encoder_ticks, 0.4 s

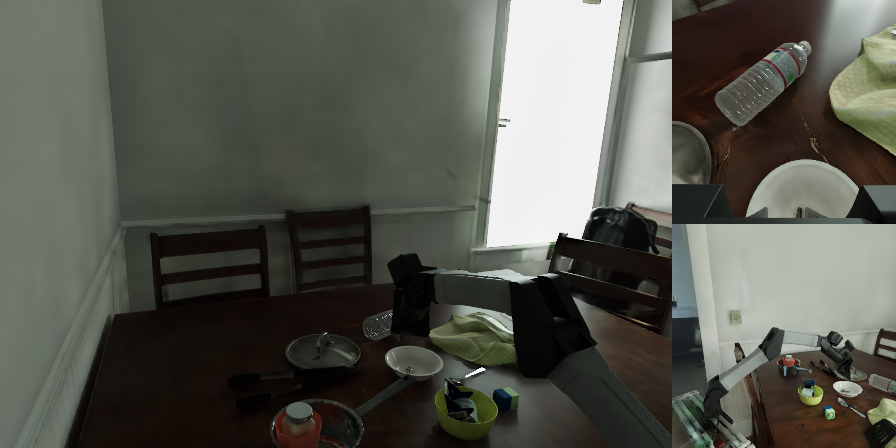R joints -23 151 138 -31 25 27, 574 -297 85, 43 -64 -63, -86 -51 -6, 32. Camera 119 568 572, 60 -77 -22, -78 -62 3
1792,3766,3614,1695,2337,2360,32

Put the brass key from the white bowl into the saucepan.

1793,3798,3622,1686,2330,2359,32
